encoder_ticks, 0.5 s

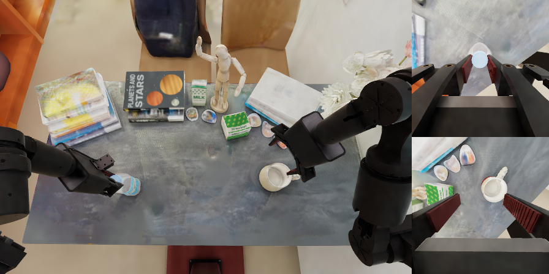R joints -55 93 106 -108 7 135 81, 446 -218 173, 4 2 -100, -90 -44 -5, 84. L joints 40 83 -66 -102 -47 126 -27, 386 253 160, 0 0 -100, -71 -70 0, 30. Camera 303 1 764, 33 -1 -94, -1 -100 1
1421,3107,3257,821,2130,3583,2964,84,2504,2991,1301,882,1517,3484,1738,30

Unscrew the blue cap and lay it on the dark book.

1416,3108,3257,822,2129,3581,2965,85,2450,2994,1270,874,1474,3546,1709,0
